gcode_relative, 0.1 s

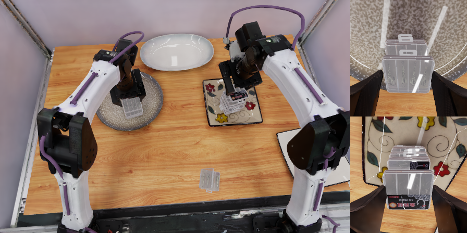R 447 -182 126, 27 9 -96, 29 -96 -1, 65. L 438 197 71, 22 7 -97, 27 -96 -1, 66. Camera 50 43 795, 40 -1 -91, -2 -100 0

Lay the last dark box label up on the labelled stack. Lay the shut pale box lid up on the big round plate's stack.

T1 G91 G1 X0.1 Y-0.1 Z-2.2 A0.0 B0.0 C0.0 S51.0
T2 G91 G1 X0.1 Y-0.2 Z-2.1 A0.0 B0.0 C0.0 S50.9
